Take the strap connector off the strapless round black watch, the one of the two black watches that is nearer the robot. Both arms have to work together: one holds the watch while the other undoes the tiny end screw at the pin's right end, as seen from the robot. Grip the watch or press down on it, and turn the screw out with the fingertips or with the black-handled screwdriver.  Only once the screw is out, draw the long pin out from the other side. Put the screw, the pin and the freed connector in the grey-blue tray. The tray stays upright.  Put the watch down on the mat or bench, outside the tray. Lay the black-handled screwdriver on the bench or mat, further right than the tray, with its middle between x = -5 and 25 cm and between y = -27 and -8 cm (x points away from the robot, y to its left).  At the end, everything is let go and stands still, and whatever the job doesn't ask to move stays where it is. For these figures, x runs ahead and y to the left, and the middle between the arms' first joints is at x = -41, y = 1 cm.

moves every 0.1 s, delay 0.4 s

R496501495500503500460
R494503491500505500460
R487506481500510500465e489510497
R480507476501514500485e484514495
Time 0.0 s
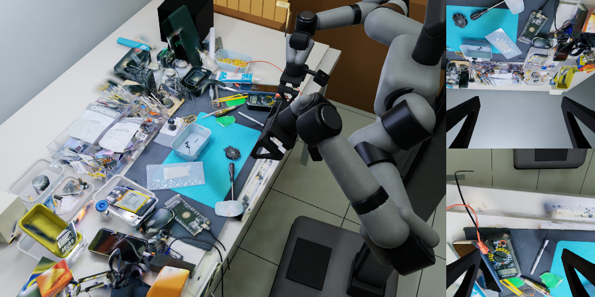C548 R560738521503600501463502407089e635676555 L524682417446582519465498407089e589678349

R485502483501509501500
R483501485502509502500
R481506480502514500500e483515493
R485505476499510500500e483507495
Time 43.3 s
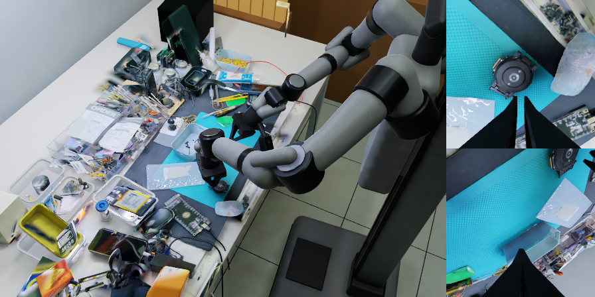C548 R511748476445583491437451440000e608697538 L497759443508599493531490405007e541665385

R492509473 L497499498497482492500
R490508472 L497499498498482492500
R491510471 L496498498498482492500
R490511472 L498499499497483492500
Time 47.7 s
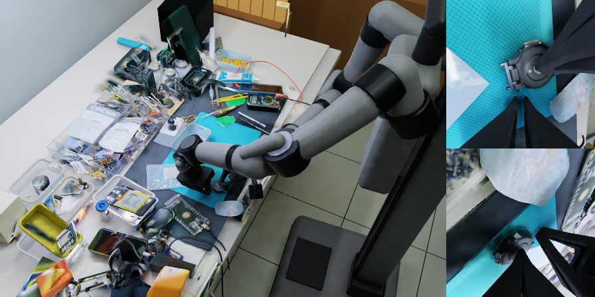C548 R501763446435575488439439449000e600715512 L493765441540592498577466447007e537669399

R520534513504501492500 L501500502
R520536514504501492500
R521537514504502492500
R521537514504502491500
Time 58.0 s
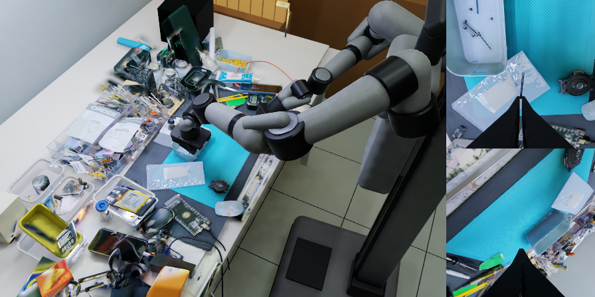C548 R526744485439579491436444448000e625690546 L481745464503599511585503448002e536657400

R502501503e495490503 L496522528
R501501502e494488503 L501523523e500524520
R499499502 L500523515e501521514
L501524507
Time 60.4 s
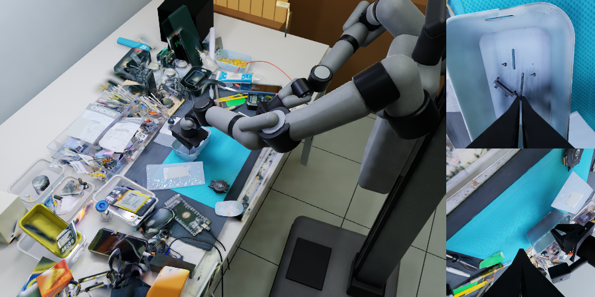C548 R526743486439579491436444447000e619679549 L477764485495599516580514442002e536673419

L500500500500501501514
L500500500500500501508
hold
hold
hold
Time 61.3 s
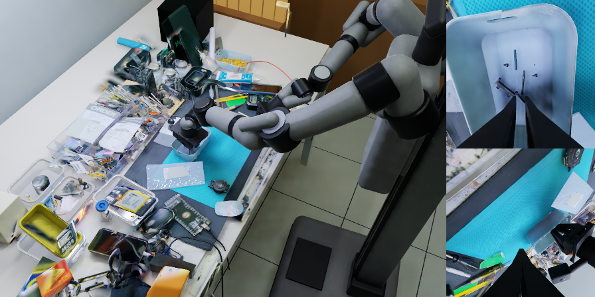C548 R526743486439579491436444447000e618679549 L476764485494598517580515442010e536673419

L498471492499506500500
L497462484498508500500
L500472472498511500530
L502485462498512500530
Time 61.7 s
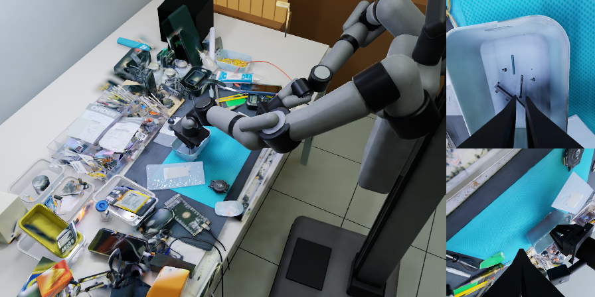C548 R526743486439579491436444447000e618679549 L477763486494598517579515440010e536672418

L503496462497510499518
L504499462497510499500
L504498463497512500500
L506498463498513500500
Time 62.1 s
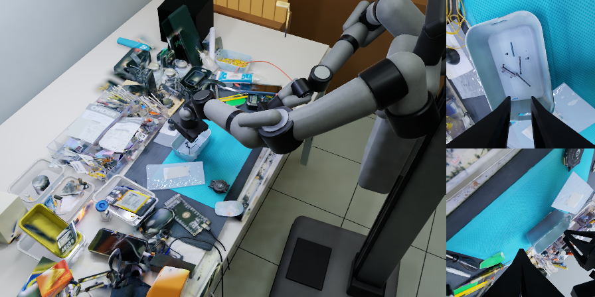C548 R526743486439579491436444447000e618679549 L478751481495598518570516430029e535665410

L500499473498506501500
L501500473498510501500
L506499472498517500500
L508501476498519500500
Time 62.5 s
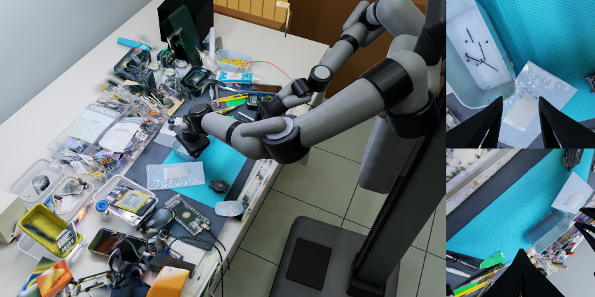C548 R526743486439579491436444447000e618679549 L481751467500599515557512419039e536661400

L504502480497518501500e501502493
L505502490497519501500
L506503495497519500500
L507505496497519499500
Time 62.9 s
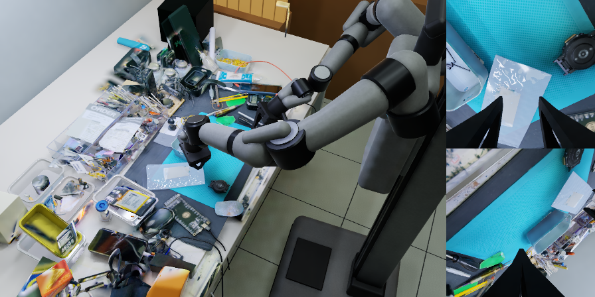C548 R526743486439579491436444447000e618679549 L484752457503599513541510409039e537659395

L507503499498519499500
L507502501499519500500
L507503500498519500500
L507503499498519500500
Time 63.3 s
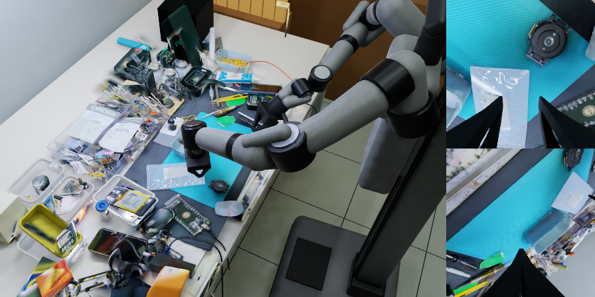C548 R526743486439579491436444447000e618679549 L487753451505600506514506401039e537660395

L507503499498519500500
L507505499498516500500
L506507499499513499500
L504508500499508499500
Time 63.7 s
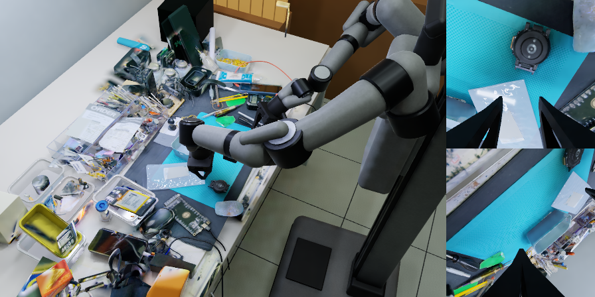C548 R526743486439579491436444447000e618679549 L490755451506600502486503401039e536661398

L501508500
L500507500
L499506500500501500500
L499504499
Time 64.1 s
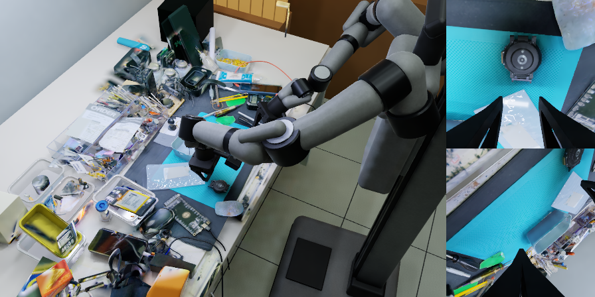C548 R526743486439579491436444447000e618679549 L493757450506600498465500406039e536663401

L500504500
L499505500
L499504501
hold
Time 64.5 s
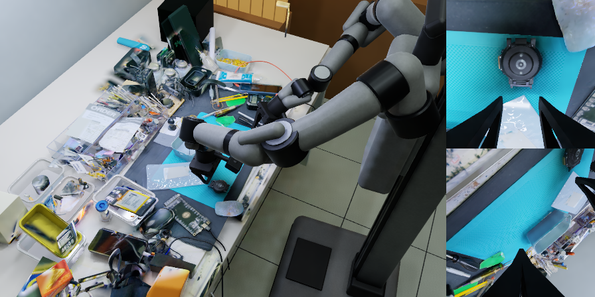C548 R526743486439579491436444447000e618679549 L493760450506600497463499407039e536665402

hold
hold
hold
hold
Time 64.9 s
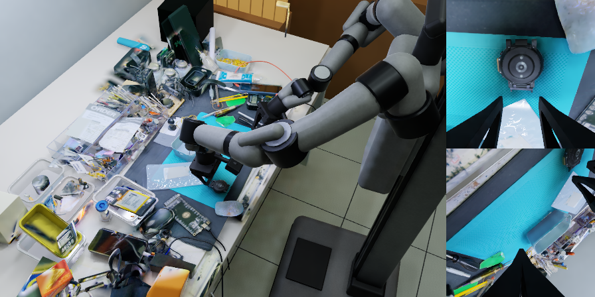C548 R526743486439579491436444447000e618679549 L493761450506600497463500407039e536666402

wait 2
L500503500500501500500
L499505500500502500500
L500505500
L501505501501502499500
L500505501501502500500
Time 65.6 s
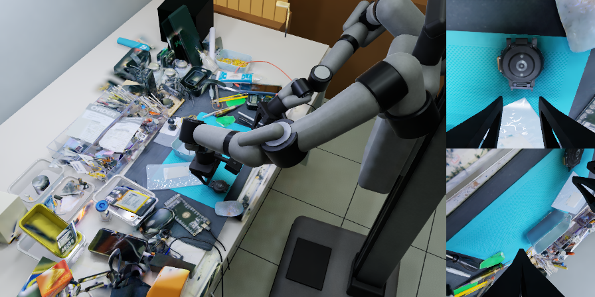C548 R526743486439579491436444447000e618679549 L493761450506600497462500407039e536667403

L499506501500502500500
L500504501
L501504502
L501504501
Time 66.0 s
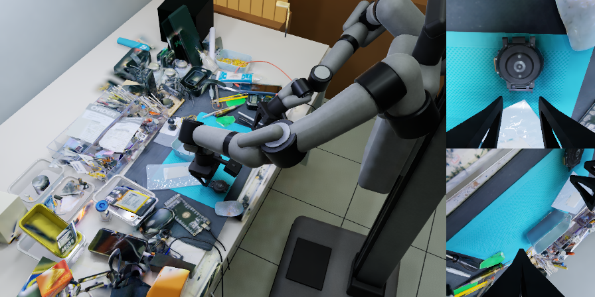C548 R526743486439579491436444447000e618679549 L492763450506600497460500408039e536668404

L501505500
L500504500
L499503501
L500502501
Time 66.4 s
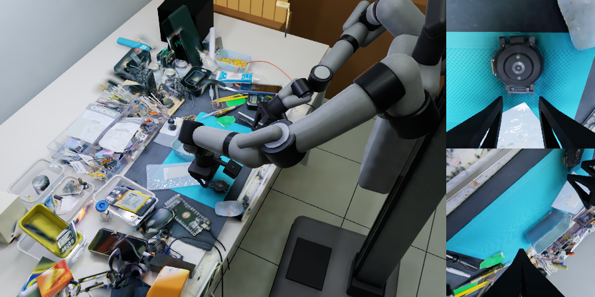C548 R526743486439579491436444447000e618679549 L492765450506600497458500409039e535669405

L500502501
L500500500
hold
hold
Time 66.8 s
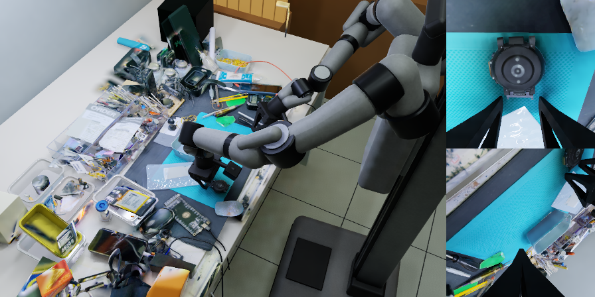C548 R526743486439579491436444447000e618679549 L492766450506600497459500409039e536670405

hold
L500500500500500500495
L500500500500500500495
L500500500500500500493
L500500500500500500493
L500500500500500500493
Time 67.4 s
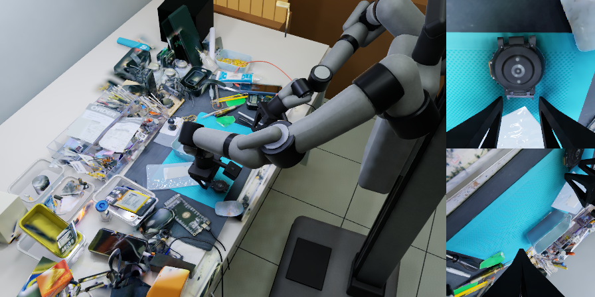C548 R526743486439579491436444447000e618679549 L492766450506600497458500409039e536670405

L500500500500500500493
L500500500500500500493
L500500500500500500493
L500500500500500500495
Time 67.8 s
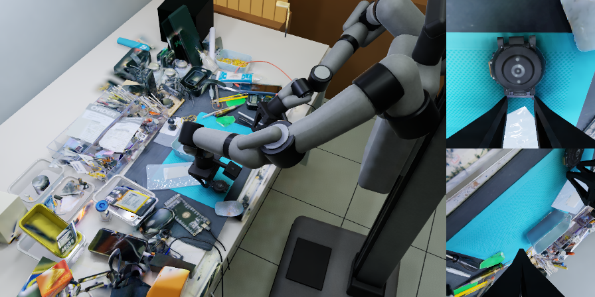C548 R526743486439579491436444447000e618679549 L492766450506600497458500409028e536670405

L500500500500500500507
hold
hold
hold
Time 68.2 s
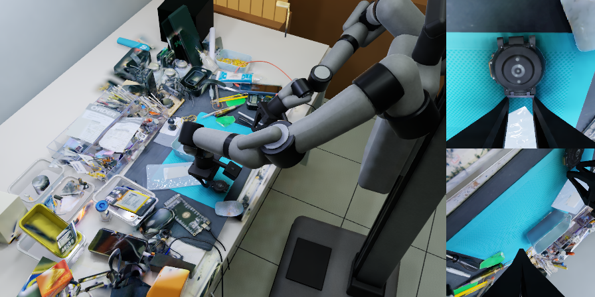C548 R526743486439579491436444447000e618679549 L492766450506600497458500409026e536670405

hold
L499498501
L498497501
L495486501
L493474503
L487462511501499503500
L484459515501498506500
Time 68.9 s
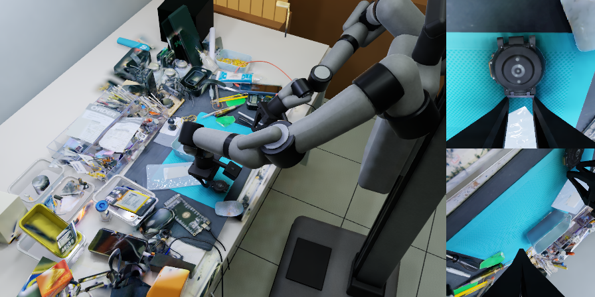C548 R526743486439579491436444447000e618679549 L492766450506600497458500409026e535670406

L484470522503497509500
L481481527504495512500
L486490525503495510500
L488494525503495510500
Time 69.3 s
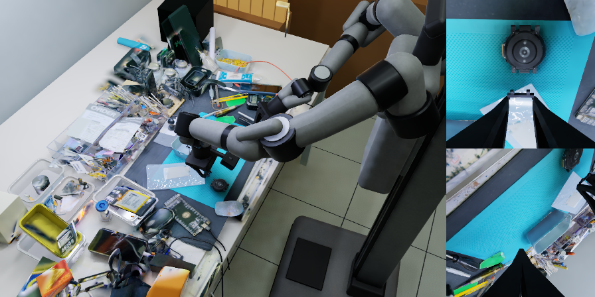C548 R526743486439579491436444447000e618679549 L490756454506600500459502409026e535665406

L486494529504495511500
L487493531505496511500
L487502531504496510500
L488511531503496510500
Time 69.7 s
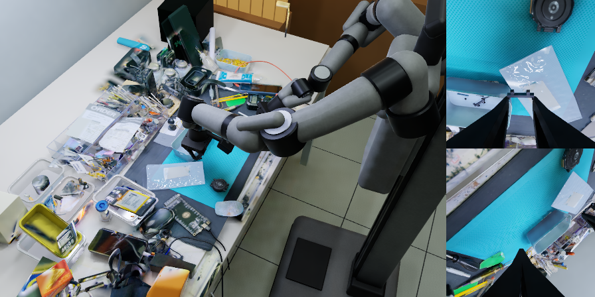C548 R526743486439579491436444447000e618679549 L483749464491599505466502406026e535661406

L494513525502497506500e500519513
L496517514501498502500
L495520507
L497523504
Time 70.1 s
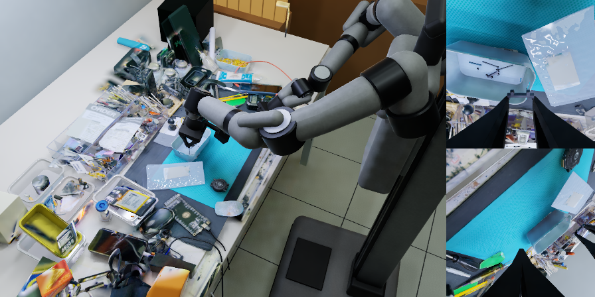C548 R526743486439579491436444447000e618679549 L477747476476596511471504404026e535663408

L501519507501500500500
L501512509
L499507505
L497507502
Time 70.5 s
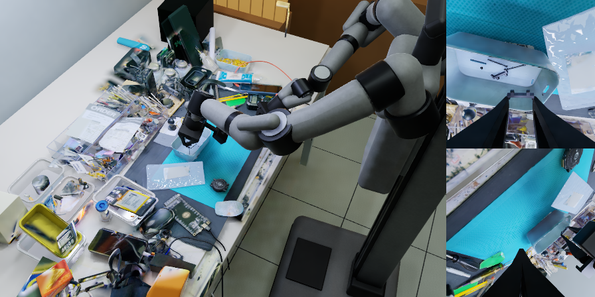C548 R526743486439579491436444447000e618679549 L474753481471595511474503404026e535669413

L498507502
L500507502
L499507502
L498506501
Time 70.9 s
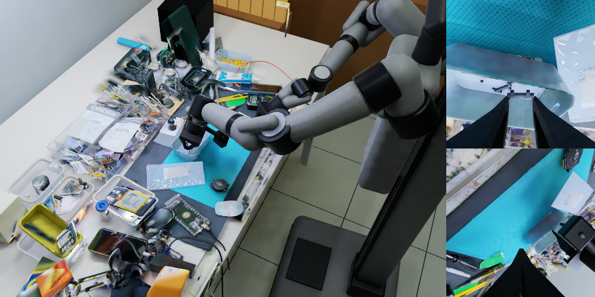C548 R526743486439579491436444447000e618679549 L475759483472595511473503404026e535672416

L499506502
L500505502
L499502501
L499500501
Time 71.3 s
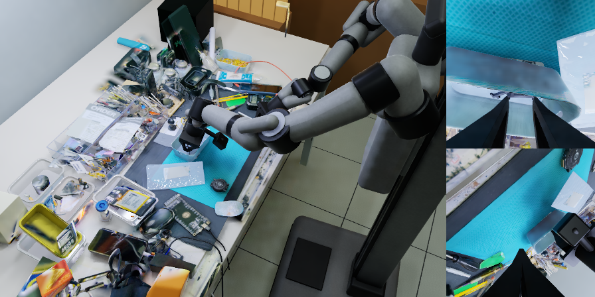C548 R526743486439579491436444447000e618679549 L474762483471595511474503404026e536674418

hold
hold
hold
L500500501500500501514
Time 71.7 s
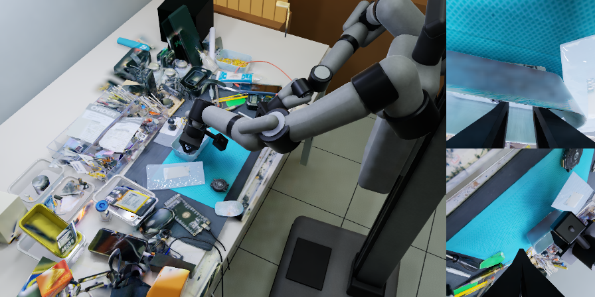C548 R526743486439579491436444447000e618679549 L474763483472595511474504404026e536674419

L500500500500500500508
hold
hold
hold
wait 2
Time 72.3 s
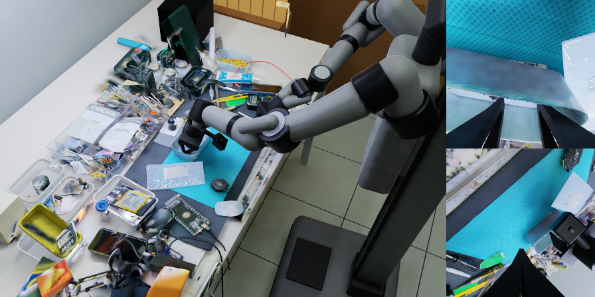C548 R526743486439579491436444447000e618679549 L474763483471595511474504403035e536674419

L501494500
L501487500
L504473500
L502462494
L503456492
L504457491
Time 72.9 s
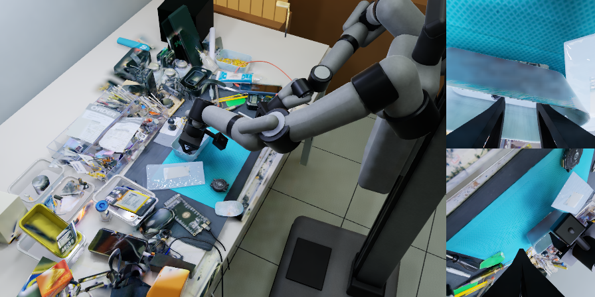C548 R526743486439579491436444447000e618679549 L475762484472595513474505404034e536674418

L504469492
L502479493
L501491494
L501498496
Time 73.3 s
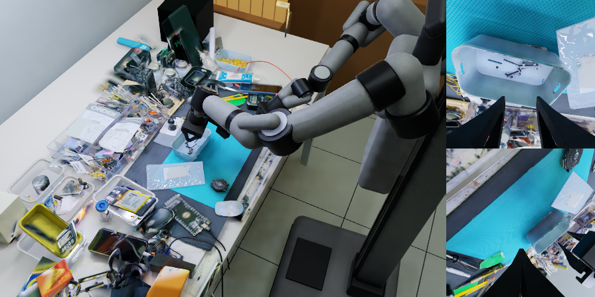C548 R526743486439579491436444447000e618679549 L478748484473595513473506404034e535667411

L500500497
L500500497
L500499498
hold
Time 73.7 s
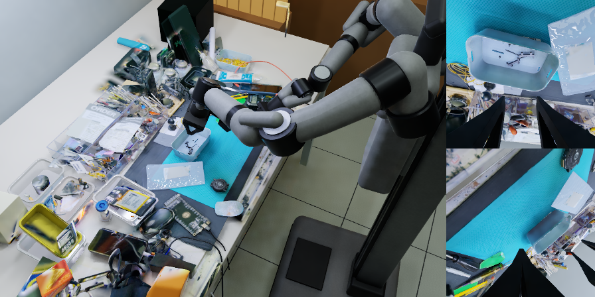C548 R526743486439579491436444447000e618679549 L479741483472595513473505404034e535663407

hold
hold
hold
hold
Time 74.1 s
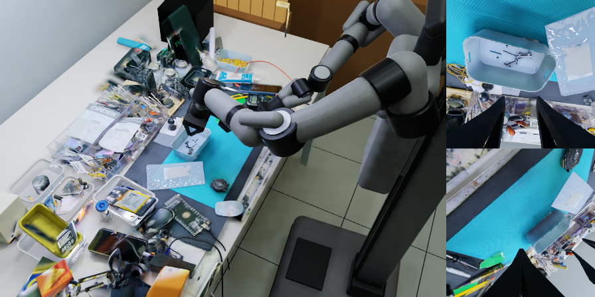C548 R526743486439579491436444447000e618679549 L479741482472595512473504404034e535662407

hold
hold
hold
hold
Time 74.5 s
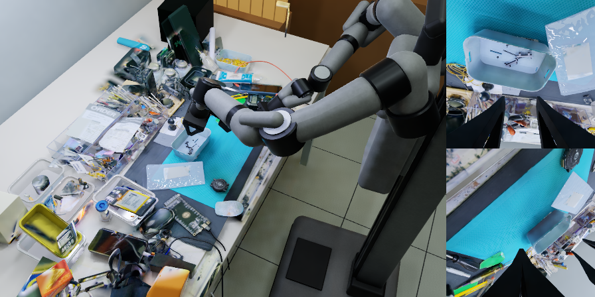C548 R526743486439579491436444447000e618679549 L479741482472595512473504404034e535662407

hold
hold
hold
hold
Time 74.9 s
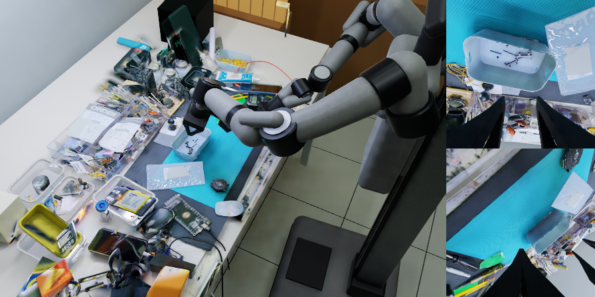C548 R526743486439579491436444447000e618679549 L479741482472595512473504404034e535662407

hold
hold
hold
hold
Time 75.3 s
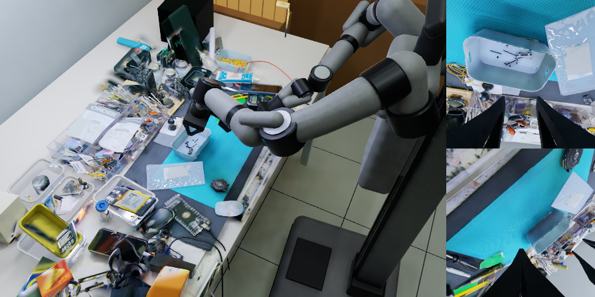C548 R526743486439579491436444447000e618679549 L479741482472595512473504404034e535662407

done
